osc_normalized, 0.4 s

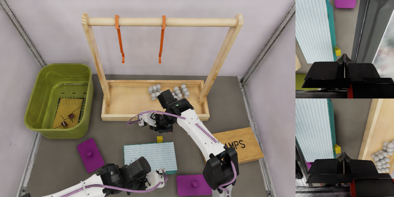R 365 -63 135, -5 46 -89, 100 8 -1, 0. L 133 26 136, 5 -46 -89, -100 -9 -1, 0. Camera 4 -2 1050, 50 0 -86, 1 -100 1

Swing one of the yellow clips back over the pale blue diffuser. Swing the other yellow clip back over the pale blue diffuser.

[0.028, 0.026, -0.044, 0.018, -0.024, 0.005, 1.00, 0.011, -0.015, -0.047, -0.017, -0.011, 0.004, 1.00]
